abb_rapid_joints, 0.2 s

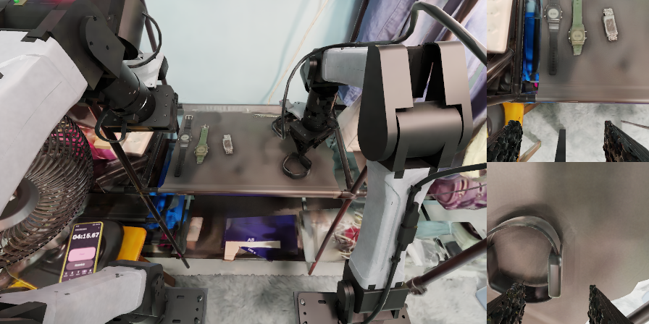R joints 7 115 88 -61 0 -30, 380 -146 66, 2 0 -100, 58 -81 1, 42. L joints -5 65 75 -70 -2 -5, 258 176 254, 49 0 -87, 0 -100 1, 57. Camera -88 7 573, 63 2 -77, 3 -100 -1
T_ROB_R: MoveAbsJ [6.6,114.9,88.0,-61.3,0.0,-29.6], vmax, fine, tool0;
T_ROB_R: g_MoveTo 42.3;
T_ROB_L: MoveAbsJ [-5.1,65.0,74.5,-70.4,-2.2,-5.2], vmax, fine, tool0;
T_ROB_L: g_MoveTo 56.9;

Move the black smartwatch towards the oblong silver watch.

T_ROB_R: MoveAbsJ [6.4,117.8,83.3,-55.1,-0.2,-29.5], vmax, fine, tool0;
T_ROB_R: g_MoveTo 42.5;
T_ROB_L: g_MoveTo 58.2;
